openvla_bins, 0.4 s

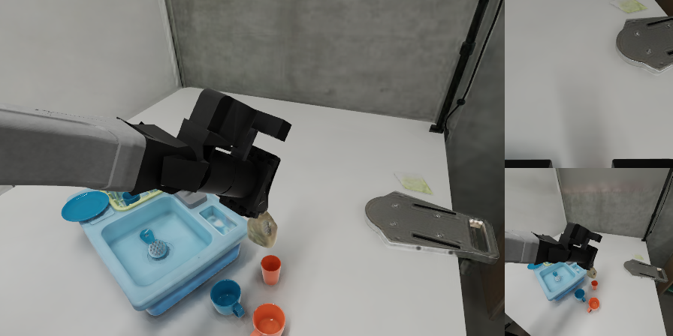R 14 69 526, 53 15 84, 75 38 -54, 8. Camera 565, -4 -82 -58

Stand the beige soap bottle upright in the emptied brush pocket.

101 111 148 129 137 134 0
